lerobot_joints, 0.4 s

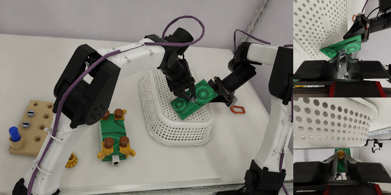R joints -9 121 91 -84 -41 54, 320 -217 115, -22 68 -70, -95 -31 -1, 22. L joints -49 121 108 -37 17 -55, 299 -151 159, 18 -66 -73, -7 -74 66, 20. Camera -249 190 731, 66 -24 -71, -15 -97 19
{"right_j1.pos": -8.9, "right_j2.pos": 121.1, "right_j3.pos": 91.0, "right_j4.pos": -84.0, "right_j5.pos": -40.7, "right_j6.pos": 54.1, "right_grip.pos": 24, "left_j1.pos": -48.7, "left_j2.pos": 121.4, "left_j3.pos": 108.5, "left_j4.pos": -37.2, "left_j5.pos": 17.3, "left_j6.pos": -54.8, "left_grip.pos": 22}

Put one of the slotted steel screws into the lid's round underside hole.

{"right_j1.pos": -8.3, "right_j2.pos": 121.0, "right_j3.pos": 90.8, "right_j4.pos": -84.4, "right_j5.pos": -41.0, "right_j6.pos": 54.4, "right_grip.pos": 0, "left_j1.pos": -48.8, "left_j2.pos": 121.4, "left_j3.pos": 108.7, "left_j4.pos": -34.5, "left_j5.pos": 17.2, "left_j6.pos": -54.5, "left_grip.pos": 0}
